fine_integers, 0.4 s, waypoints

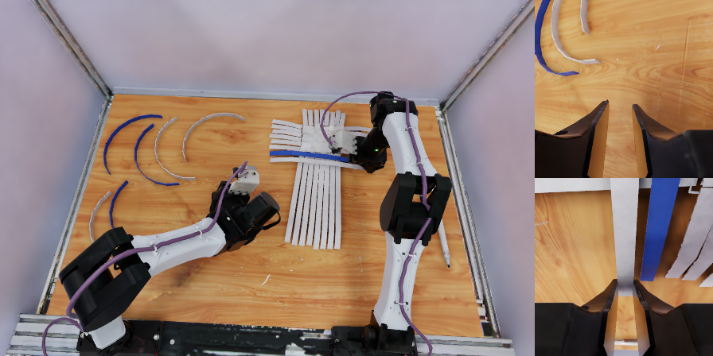R 464 -340 28, -6 14 -99, 99 -11 -8, 14. L 352 90 67, 82 36 -43, 11 -86 -50, 24. Camera 49 -48 855, 41 1 -91, 2 -100 0
46440,-34050,2802,-22336,-19928,-776,1390,35173,8967,6686,-22891,2018,-12663,2382

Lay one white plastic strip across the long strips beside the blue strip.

46441,-34020,2801,-22336,-19927,-777,0,31601,13722,7795,-23166,-3425,-11281,2432
